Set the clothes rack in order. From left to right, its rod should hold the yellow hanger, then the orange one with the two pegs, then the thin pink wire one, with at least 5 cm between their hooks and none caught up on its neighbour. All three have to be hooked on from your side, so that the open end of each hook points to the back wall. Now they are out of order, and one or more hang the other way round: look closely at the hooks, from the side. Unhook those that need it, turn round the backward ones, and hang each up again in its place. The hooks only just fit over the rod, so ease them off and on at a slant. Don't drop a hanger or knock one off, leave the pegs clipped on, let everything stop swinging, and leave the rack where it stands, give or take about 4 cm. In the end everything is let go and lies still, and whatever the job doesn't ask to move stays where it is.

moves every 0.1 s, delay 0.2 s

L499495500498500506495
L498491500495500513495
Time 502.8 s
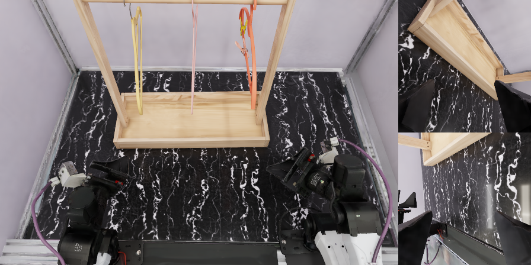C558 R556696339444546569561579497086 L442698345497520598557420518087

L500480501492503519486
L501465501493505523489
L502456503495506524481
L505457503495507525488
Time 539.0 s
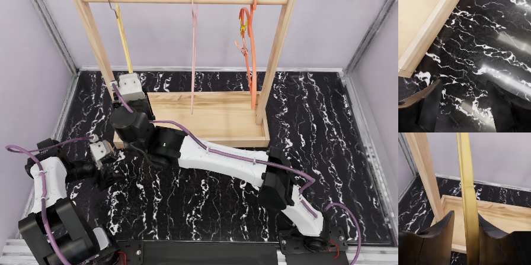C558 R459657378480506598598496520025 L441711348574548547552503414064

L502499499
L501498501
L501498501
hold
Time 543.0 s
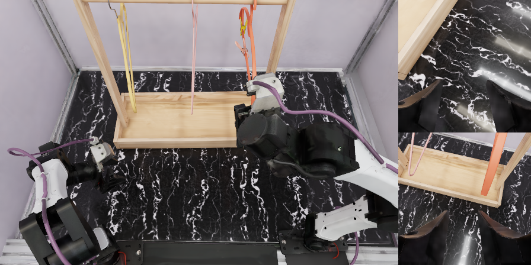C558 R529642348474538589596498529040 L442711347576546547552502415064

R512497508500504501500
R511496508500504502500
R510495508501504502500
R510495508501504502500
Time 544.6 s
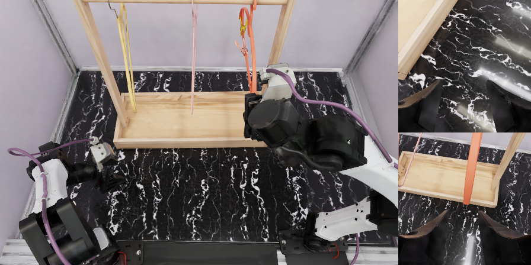C558 R533640352478537590597502523040 L442711347576546547552502415064

hold
R501502500
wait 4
R500502510499504498500
R499503519499508497500
R499503527498511497496
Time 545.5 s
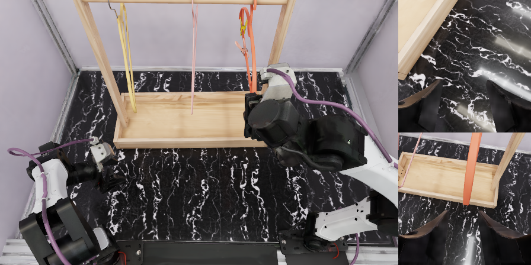C558 R534640352479537590597502522040 L442711347576546547552502415064

R498501526499510498500
R499499522499508499500
R501496516500506500500
R501494511500504501500
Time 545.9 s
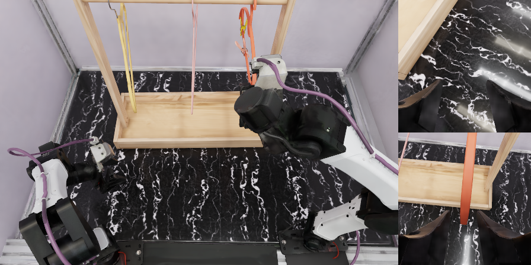C558 R533642361491539592599498511037 L442711347576546547552502415064

R500496509500503501492
R500497508500503501492
R499497509500504500495
R498496510500504501500
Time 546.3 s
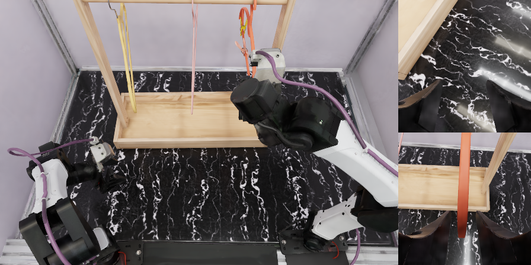C558 R534641364494539592600498507030 L442711347576546547552502415064

R499497511500504500500
R501498509499504500500
R501498506
R500497503
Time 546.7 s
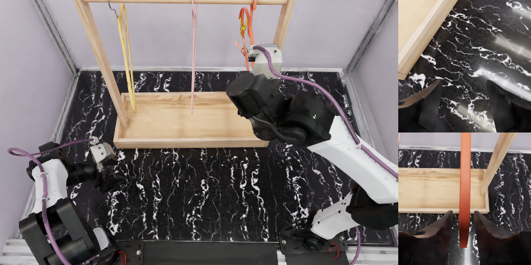C558 R533641367498539592600498503030 L442711347576546547552502415064

hold
hold
R501499500500501501470
R500499500500501501470
